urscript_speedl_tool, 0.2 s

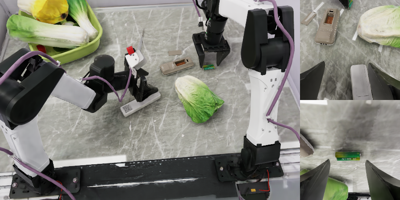R 232 687 552, 0 100 -2, 99 0 15, 65. L 3 647 438, 88 22 41, 44 -9 -89, 79. Camera 715, 0 87 49, 100 0 0

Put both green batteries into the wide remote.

speedl(in_tool([0.000, 0.000, 0.000, 0.00, 0.00, 0.00]), a=5) # right
rq_move(59) # right
speedl(in_tool([0.014, -0.078, 0.122, -0.12, -0.01, 0.01]), a=5) # left
rq_move(19) # left
